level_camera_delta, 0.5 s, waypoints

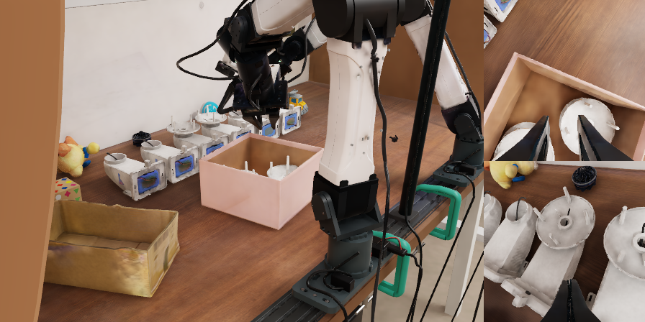R -51 362 1156, -77 63 3, 26 27 93, 1. L 48 330 953, 18 85 49, 98 -10 -18, 24. Camera 480, 0 40 92, 100 1 0

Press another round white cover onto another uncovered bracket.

R506486487492519506499 L508503472503519510501
